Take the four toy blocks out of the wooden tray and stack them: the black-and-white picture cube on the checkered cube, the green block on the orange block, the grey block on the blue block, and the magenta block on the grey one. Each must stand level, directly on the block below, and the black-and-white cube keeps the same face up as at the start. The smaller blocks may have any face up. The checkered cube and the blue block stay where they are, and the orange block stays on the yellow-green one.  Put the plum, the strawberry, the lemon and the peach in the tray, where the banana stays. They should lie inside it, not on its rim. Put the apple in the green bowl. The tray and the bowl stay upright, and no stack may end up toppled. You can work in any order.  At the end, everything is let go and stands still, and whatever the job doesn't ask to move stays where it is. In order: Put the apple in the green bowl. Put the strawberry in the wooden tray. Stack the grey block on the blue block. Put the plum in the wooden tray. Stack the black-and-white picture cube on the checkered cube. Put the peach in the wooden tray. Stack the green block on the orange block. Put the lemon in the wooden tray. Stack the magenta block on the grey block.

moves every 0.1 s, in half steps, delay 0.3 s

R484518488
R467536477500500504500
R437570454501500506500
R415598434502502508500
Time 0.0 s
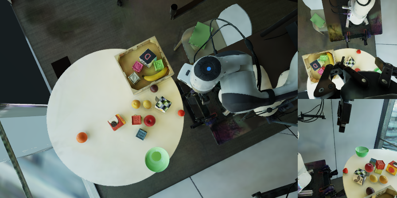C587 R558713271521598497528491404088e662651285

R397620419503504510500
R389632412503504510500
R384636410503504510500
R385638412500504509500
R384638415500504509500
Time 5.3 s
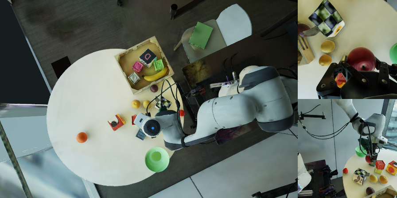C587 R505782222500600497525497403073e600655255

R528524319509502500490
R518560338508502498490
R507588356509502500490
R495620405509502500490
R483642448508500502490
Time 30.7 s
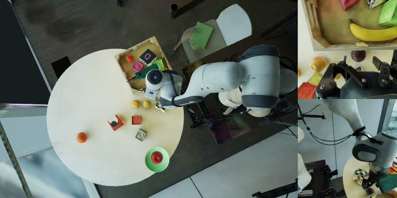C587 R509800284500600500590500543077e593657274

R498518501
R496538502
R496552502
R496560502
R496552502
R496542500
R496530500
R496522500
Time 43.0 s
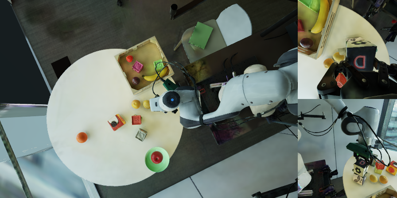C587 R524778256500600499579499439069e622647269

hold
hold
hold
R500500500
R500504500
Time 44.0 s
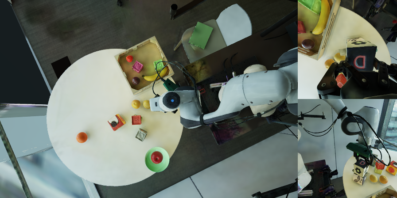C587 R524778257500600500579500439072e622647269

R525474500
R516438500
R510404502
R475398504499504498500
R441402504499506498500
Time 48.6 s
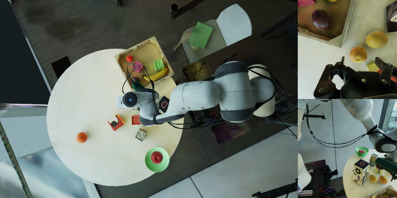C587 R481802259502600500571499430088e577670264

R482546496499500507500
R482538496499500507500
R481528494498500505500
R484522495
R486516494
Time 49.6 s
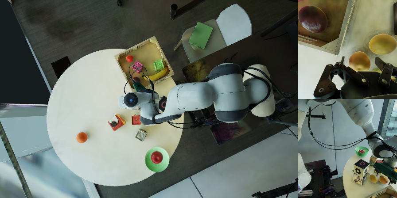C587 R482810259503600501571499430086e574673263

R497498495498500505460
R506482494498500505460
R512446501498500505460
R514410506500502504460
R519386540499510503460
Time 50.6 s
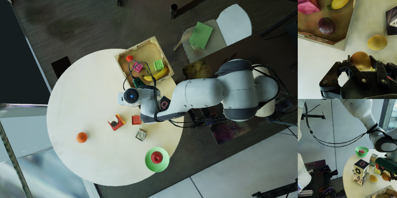C587 R481796265500600500568501427057e581666266

R548488670499540498490
R548498665499540498490
R547508663499540498490
R544516662499540498490
R539538661499538498490
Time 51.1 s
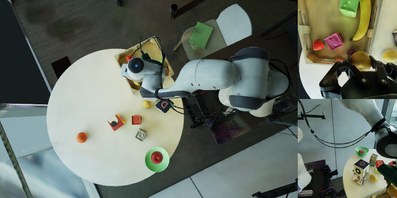C587 R487787302499600501546501411057e587661276

R529558659499536498490
R514590628500528500490
R499614600502522499490
R490614558503512501490
R486606525503506501490
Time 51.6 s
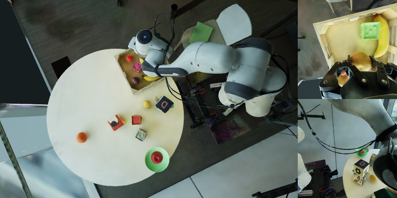C587 R497792332501600499523499403057e585664284

R480570509
R479538502
R478512505
R480504506
R485506506
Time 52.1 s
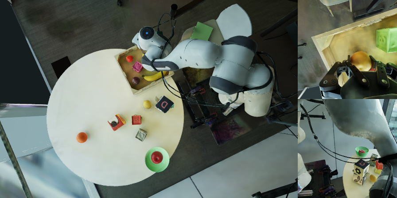C587 R499808338502600499518499402057e578671288

R487508505
R488508504
R491508505
R495504503
R496504502
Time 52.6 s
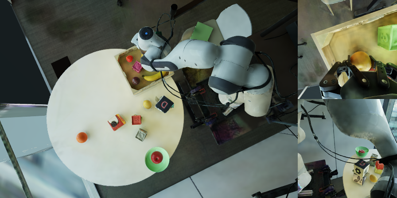C587 R497808339501600500518500402057e577672288

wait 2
R502504499
R502504499
R502506499500500500531
R502510499500500500531
R502510499500500500531
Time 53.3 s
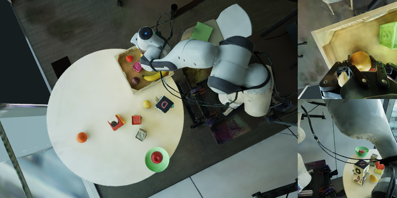C587 R496809339500600500518500402057e576673289

R502506499500500500524
R509478495500500500515
R515454490500500500506
R523412483500498500491
R532376476500496500491
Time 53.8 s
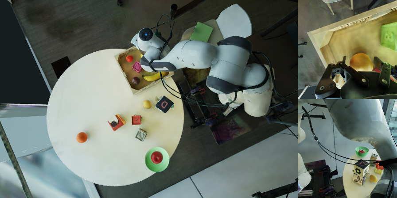C587 R497811339501600500518500402088e576673289

R570368449499490498492
R609376424500484496500
R638422401499480494500
R654464390499478494500
R630504412499482494500
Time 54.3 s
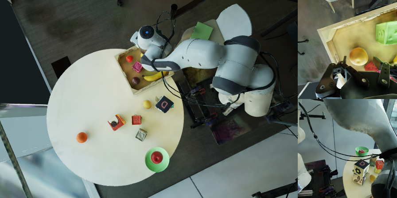C587 R497798337497600501520502402079e582667286

R598530441501486497500
R562522467501490497500
R538508482502494499500
R521494489
R516486491
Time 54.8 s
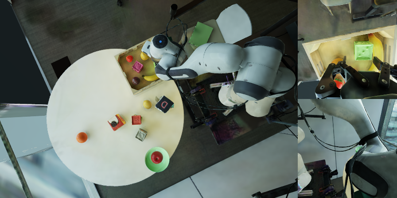C587 R515799324500600500529500404079e593658282

R516486491
R516486491
R516486491
R512486493
R510488497
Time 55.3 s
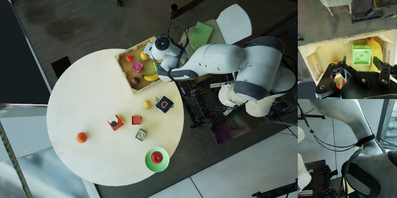C587 R516800323500600500530500405079e594657282

R507492501
R504496503
hold
hold
R498504501
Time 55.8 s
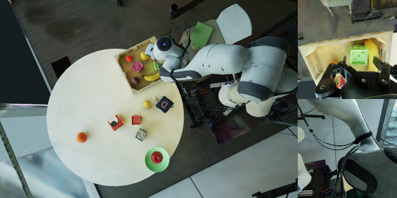C587 R518798322500600500531500405079e596656281

R497504499
R498504501
R498504501
R498504501
R498504501
R498504501
R498504501
R498504501
R498504501
hold
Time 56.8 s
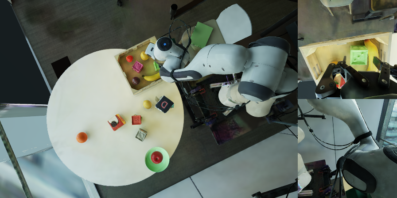C587 R518798322500600500531500405079e596656281

R496500502
R496498502
R496498502
hold
hold
hold
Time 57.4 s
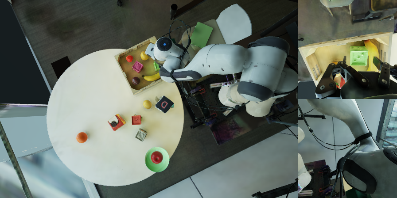C587 R518798322500600500531500405079e596656281

hold
R498512501
R496522502
R495528503
R492530502
R491526500
R490520498
R490514498
R490508498
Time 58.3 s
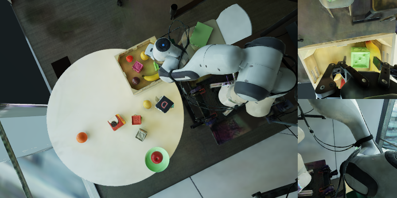C587 R518802323502600501531500405079e593658282

R494504497
R497502495
R497500495498500505460
R497502495498500505460
R499500494498500505460
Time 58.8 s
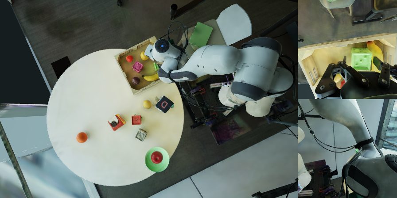C587 R518804323503600501531500405079e592659282

R499500494498500505460
R502484492498500505460
R505468493498500505460
R501434481497500504460
R498402467497502504460
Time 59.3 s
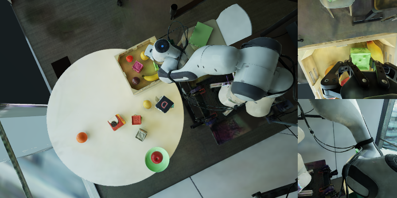C587 R518804323502600501531501405049e593658281

R487378430496506502490
R479368398497508499490
R468378365497510499490
R460392345499512498490
R452414335500512496490
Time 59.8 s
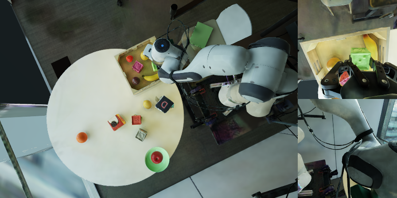C587 R513791317499600501529501404049e598655279

R449428332500514496490
R446442336502514495490
R444450340502516495490
R442458341503516494490
R437464341503516494490
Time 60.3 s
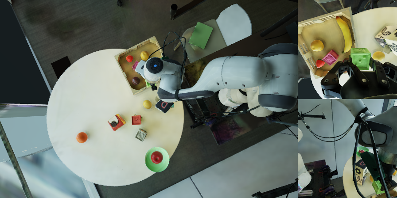C587 R502776285498600499522499403049e606651272

R433476341503516494490
R428486341503516494490
R430508353506514494490
R433524366506514494490
R448542408506510494490
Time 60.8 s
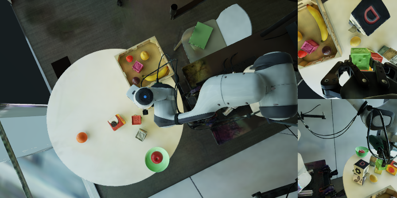C587 R491769252498600498513498401049e601653265

R462554446505508493490
R477540483506506494490
R483522502504504495490
R489504506
R492494506
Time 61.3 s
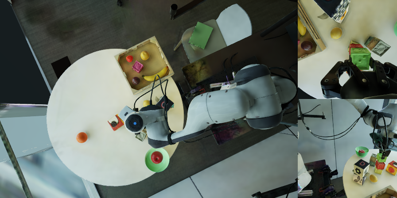C587 R483775232499600498508499400049e592659259

R495492507
R498494508
R500496509
R502498508
R501500506
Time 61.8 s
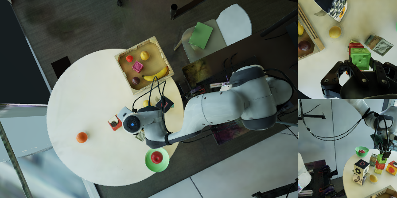C587 R482776232499600499507499400049e590661258

hold
hold
hold
hold
hold
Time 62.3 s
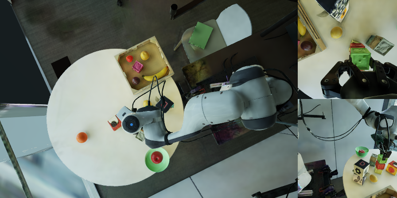C587 R482776233500600500506500400049e589661258

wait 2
R504504500
R509506500
R509506500
R509506500
R506504499500500500534
R506504499500500500534
R506504499500500500534
R506502499500500500527
R514486501500500500518
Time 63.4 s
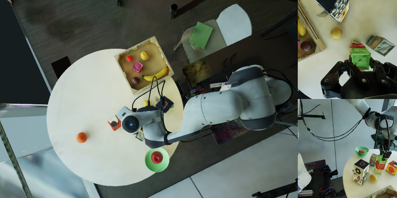C587 R482777233501600500506500400056e589661258

R522470504500500500509
R532442513501506497491
R539414522500512496491
R553414549501526488492
R563422571499540482500
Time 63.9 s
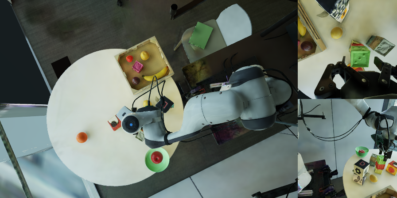C587 R483775233501600500506500400082e590660258

R568456588497550477500
R570486596493556474500
R566530585489556474500
R561562572488552477500
R547602545489538483500
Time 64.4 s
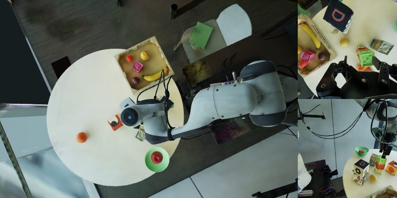C587 R491764247512599501483503402074e595656262

R533634523489528488500
R514654501491516496500
R501662493493510499500
R494636489495506503500
R489606488493502504500
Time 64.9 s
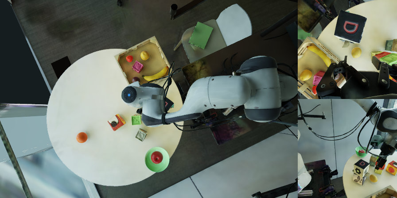C587 R500780258524597493461503408074e592658264

R486560487494502506500
R484526488492500506500
R485504490492500506500
R484496488492500506500
R485494490492500506500
